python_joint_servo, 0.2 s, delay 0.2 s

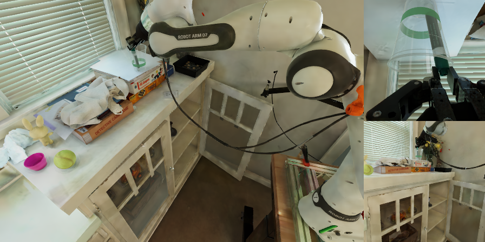R joints -16 34 -3 -68 2 153 1, 859 -285 633, 73 -24 -64, 32 95 0, 18. Camera 427 396 932, 21 -69 -69, -96 -29 0
arm.servo_j([-0.281, 0.590, -0.053, -1.182, 0.027, 2.668, 0.010])
arm.gripper.move(0.018)

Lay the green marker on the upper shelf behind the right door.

arm.servo_j([-0.288, 0.595, -0.050, -1.085, 0.029, 2.575, 0.003])
arm.gripper.move(0.000)
